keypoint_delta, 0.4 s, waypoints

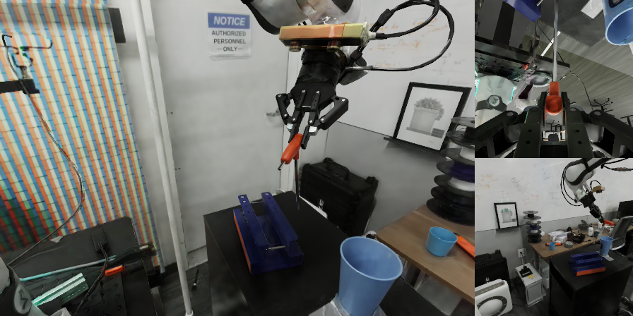R 107 146 396, -35 73 -58, 85 -1 -53, 18. Camera 446, -1 41 91, 100 2 0

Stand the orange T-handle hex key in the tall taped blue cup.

R509483495522499486490496504
